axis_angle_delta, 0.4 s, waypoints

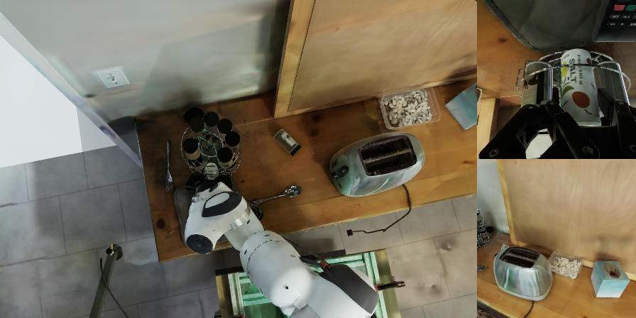R 405 261 78, 67 -12 -73, 19 98 1, 51. Camera 121 218 1448, 22 -3 -97, -13 -99 0

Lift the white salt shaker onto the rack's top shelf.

position: 0.2 0.1 -0.4; rotation: -0.14 0.71 -0.69 0.5; gripper: 0.2
